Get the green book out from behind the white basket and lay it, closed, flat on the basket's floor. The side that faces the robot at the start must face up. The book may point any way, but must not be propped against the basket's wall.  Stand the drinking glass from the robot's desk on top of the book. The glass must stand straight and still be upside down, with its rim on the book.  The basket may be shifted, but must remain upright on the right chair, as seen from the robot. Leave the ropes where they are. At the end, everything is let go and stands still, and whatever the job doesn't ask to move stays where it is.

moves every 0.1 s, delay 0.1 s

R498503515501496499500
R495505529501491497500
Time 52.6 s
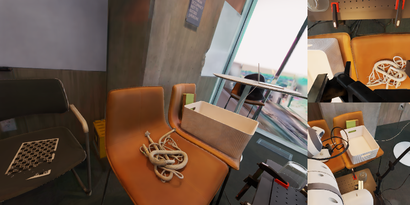C523 R603519318504598521423516438084e690432229

R493507544502487496500
R493506541501489497500
R492506546501488496500
R491506549502487496500
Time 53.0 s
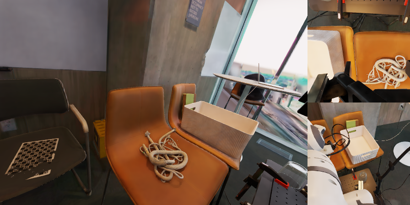C523 R602521326504597523430519432084e686429233

R490506554502485495500
R491505545502488496500
R491505546501488496500
R490505549502487496500
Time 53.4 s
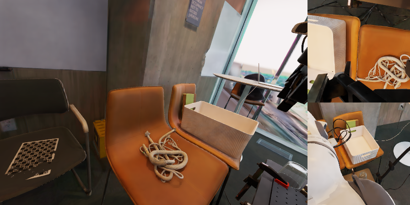C523 R600523337505597525439523424084e679425241

R490505554503485496500
R492504546502488497500
R492505547502487496500
R491505549502486496500
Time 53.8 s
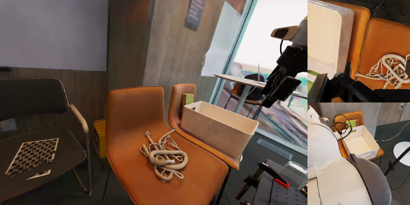C523 R598525349506596527449526418084e673423250

R490505554503485496500
R492504545502488497500
R492506547502487496500
R491506550503486496500
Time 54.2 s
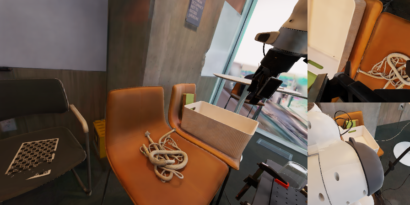C523 R595527362506595529462529412084e667422260

R490506555504485496500
R492504546503488496500
R492505547503487496500
R491505550503486496500
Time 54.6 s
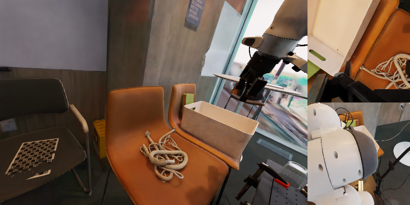C523 R594529372506595532473532409084e662423268

R490505555503484496500
R492504547503488497500
R492505548503487496500
R491506550503486496500
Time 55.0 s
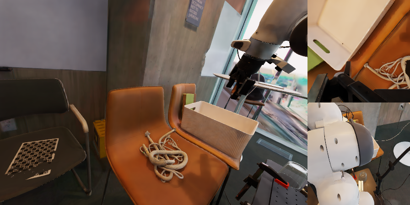C523 R592531384505594534485534407084e658424277

R490505554503485496500
R492504547503488497500
R492505549503487497500
R491505551504486496500
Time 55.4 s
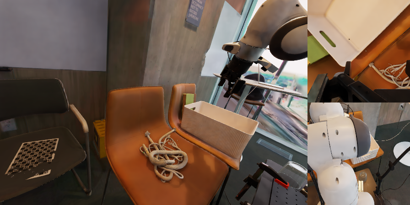C523 R590533395504593536498536407084e653427285

R490505555504484496500
R492504547504487497500
R492505549504487496500
R492505551504486496500
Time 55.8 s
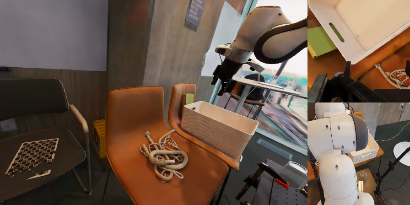C523 R588536407502592538511538408084e650431293

R490505555504485496500
R492504547503488497500
R491505549503487497500
R489505550503486497500
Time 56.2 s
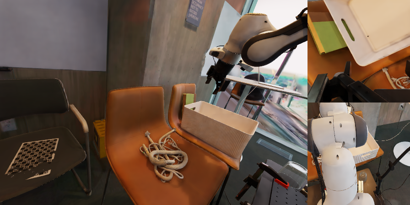C523 R586538420502592540524539411084e647437302

R487505554504484497500
R489504546503487498500
R488505547503487498500
R488505549503486498500
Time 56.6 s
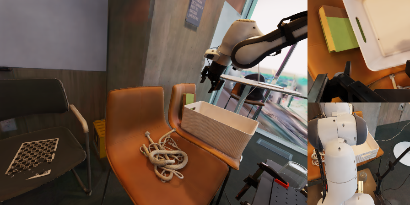C523 R585540431500591542536539415084e645443309

R487504552503486497500
R489504546503488498500
R490504542502489498500
R491504536501490498500
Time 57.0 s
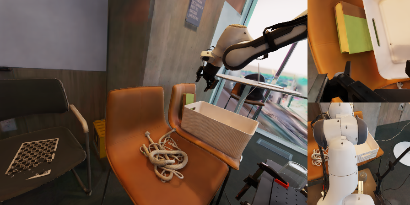C523 R582542442498589545547540422084e643450316

R492502532501491498500
R493501528501493499500
R494500524500494499500
R494499520500495500500
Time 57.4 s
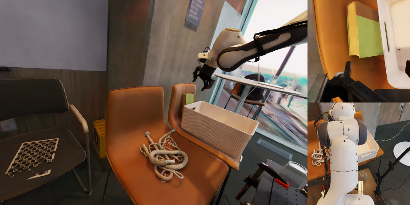C523 R581543450496589546554540426084e642457322

R495499518500495500500
R495499516500495500500
R496499515499496500500
R496499514499496500500
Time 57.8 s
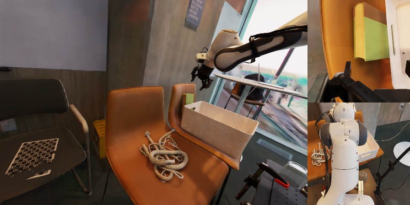C523 R580544455496588546558540429084e641461325

R497499511499497500500
R497498508
R498498506
R498497504
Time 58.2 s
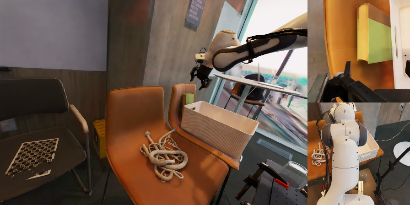C523 R579544457496588546559540430084e641464326

R498497503
R499497502
R499498502
hold
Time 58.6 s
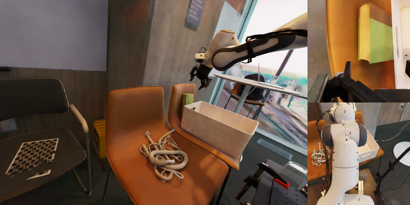C523 R579544457495589546560540430084e641464326

hold
hold
hold
hold
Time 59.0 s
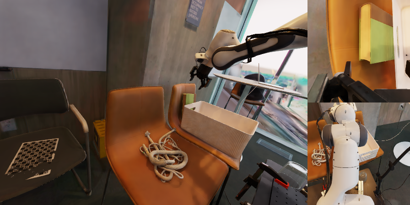C523 R579544458494589546560540430084e641466327

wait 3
R506512506
R511524513
R515536519500499499500
R511530518
R510532522
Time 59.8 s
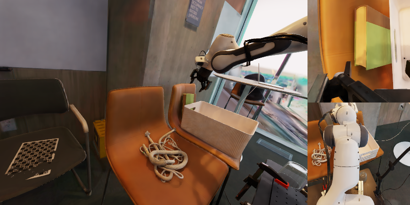C523 R582550460496590544560538429084e641468329

R509532524501498501500
R510534526
R509537526
R507539525
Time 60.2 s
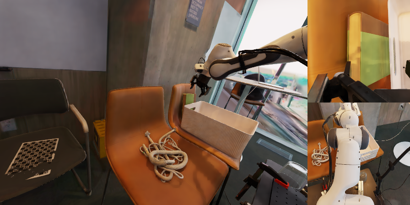C523 R587560464496590543561536430084e642477333

R500533520
R495527516
R494515510
R496508504
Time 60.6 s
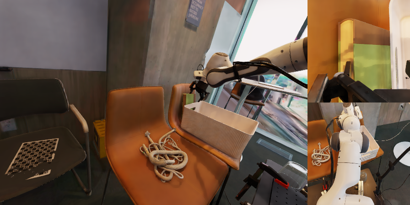C523 R589570469495590543561536430085e642487336

R502505496
R507503490
R511502485
R514500481
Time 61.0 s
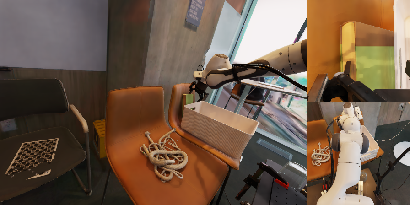C523 R588571470493589545561539431085e642487336

R517500478
R516499479498500497500
R516499479498501497500
R515500480499501497500
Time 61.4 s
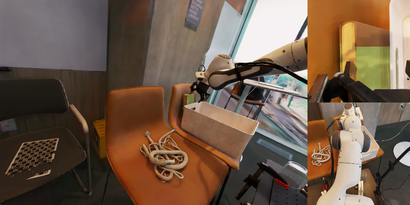C523 R590570468493589544561539431085e644483335

R515500480
R515500480
R515500480
R514500482
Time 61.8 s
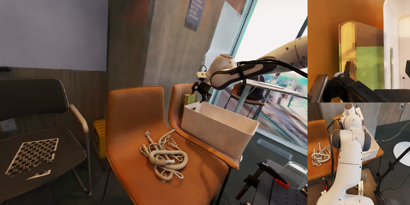C523 R592570466493590544562539431085e645479335

R512501484
R510501486
R509501488
R508501489
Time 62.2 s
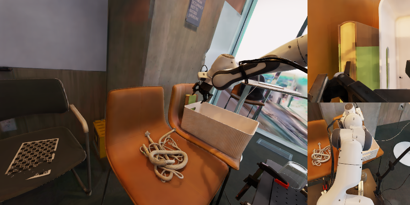C523 R593570464493590543562538431085e646477334

R508501489
R507502489
R505504489
R503507489
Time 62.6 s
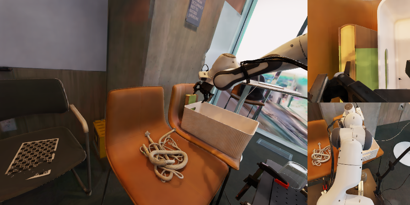C523 R595568464494589545561539431085e646475333

R501508492
R500507495
R499506498
R498506499
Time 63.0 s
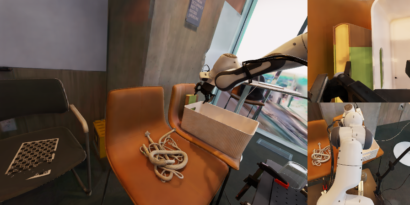C523 R596569462495589545561538431085e646473333

R498505499
R498505500
R498505500
R498505500
R498505500
R499505500
R499505500
R499505500
R499505500
R499500500
R500496499
R500491499
R500485499
R500480499
R500475499
R492473506500499501500
